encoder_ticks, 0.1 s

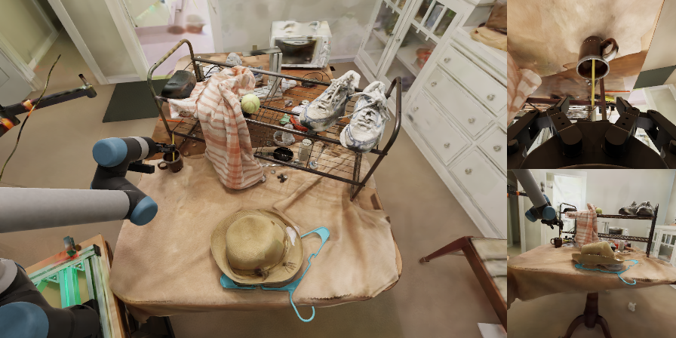R joints -155 -73 128 -188 -72 -198, 444 434 174, 46 55 -70, -77 64 0, 78. Camera 456 -267 849, 29 51 -81, 87 -49 -1
279,1223,3500,-90,1230,-208,78

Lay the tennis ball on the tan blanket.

274,1216,3498,-82,1228,-219,78
